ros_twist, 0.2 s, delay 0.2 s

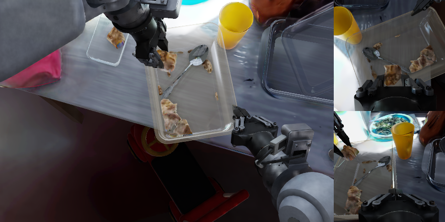R 570 -88 81, 60 40 -70, 42 -90 -16, 2. L 623 86 113, 1 -27 -96, -100 -6 0, 36. Camera 359 -2 811, 22 7 -97, 28 -96 0

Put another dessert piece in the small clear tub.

right_twist: {linear: {x: 0.000, y: 0.000, z: 0.000}, angular: {x: 0.00, y: 0.00, z: 0.00}}
right_gripper: {position: 0.000}
left_twist: {linear: {x: 0.018, y: 0.148, z: 0.010}, angular: {x: -0.01, y: 0.00, z: -0.30}}
left_gripper: {position: 0.033}
